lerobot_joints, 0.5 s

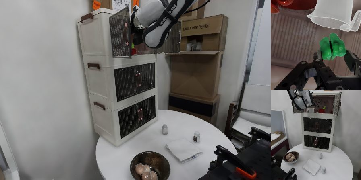R joints -7 29 13 -99 -42 202 15, 815 185 692, 88 35 -31, -43 88 -22, 45. Camera 22 472 612, 86 -43 -29, -46 -88 -5
{"j1.pos": -6.5, "j2.pos": 29.1, "j3.pos": 13.0, "j4.pos": -99.5, "j5.pos": -42.1, "j6.pos": 201.9, "j7.pos": 15.0, "grip.pos": 51}

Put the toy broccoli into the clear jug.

{"j1.pos": -11.1, "j2.pos": 33.3, "j3.pos": 18.9, "j4.pos": -94.7, "j5.pos": -44.6, "j6.pos": 197.6, "j7.pos": 17.8, "grip.pos": 5}
